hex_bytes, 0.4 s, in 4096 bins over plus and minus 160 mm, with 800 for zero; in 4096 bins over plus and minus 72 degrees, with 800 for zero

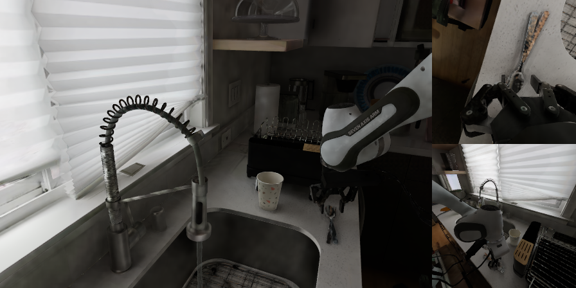R 368 522 780, 10 99 5, -99 9 4, 53. Camera 557, 0 36 93, 100 0 0

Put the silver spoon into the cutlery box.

7FD7FF842800800800610
